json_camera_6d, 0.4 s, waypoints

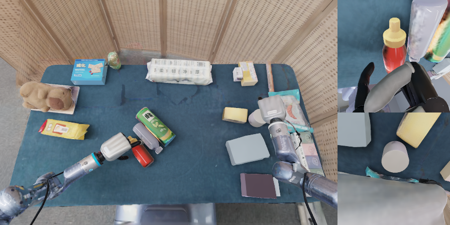R 420 -3 775, 24 27 93, -33 -88 34, 87, tips -33 82 128, -50 156 132, -43 84 83, -61 79 76, -73 80 61. L -152 164 787, 57 46 68, 72 -68 -15, 85, tips 20 81 133, 31 154 141, 29 76 82, 46 81 73, 59 83 56. Camera 858, 0 -36 -93
{"right": {"position": [0.420, -0.003, 0.775], "rotation": [-0.914, 0.385, 0.123, -0.325, -0.881, 0.343], "gripper": 0.087, "thumb": [-0.033, 0.082, 0.128], "index": [-0.050, 0.156, 0.132], "middle": [-0.043, 0.084, 0.083], "ring": [-0.061, 0.079, 0.076], "little": [-0.073, 0.080, 0.061]}, "left": {"position": [-0.152, 0.164, 0.787], "rotation": [-0.398, -0.576, 0.714, 0.719, -0.679, -0.147], "gripper": 0.085, "thumb": [0.020, 0.081, 0.133], "index": [0.031, 0.154, 0.141], "middle": [0.029, 0.076, 0.082], "ring": [0.046, 0.081, 0.073], "little": [0.059, 0.083, 0.056]}}

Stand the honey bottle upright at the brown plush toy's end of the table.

{"right": {"position": [0.420, -0.003, 0.775], "rotation": [-0.914, 0.386, 0.123, -0.326, -0.881, 0.341], "gripper": 0.095, "thumb": [-0.033, 0.082, 0.128], "index": [-0.050, 0.155, 0.132], "middle": [-0.043, 0.084, 0.083], "ring": [-0.061, 0.079, 0.076], "little": [-0.073, 0.080, 0.061]}, "left": {"position": [-0.132, 0.180, 0.813], "rotation": [-0.403, -0.575, 0.713, 0.717, -0.682, -0.145], "gripper": 0.088, "thumb": [0.020, 0.081, 0.133], "index": [0.032, 0.153, 0.141], "middle": [0.029, 0.076, 0.082], "ring": [0.046, 0.081, 0.073], "little": [0.059, 0.083, 0.056]}}
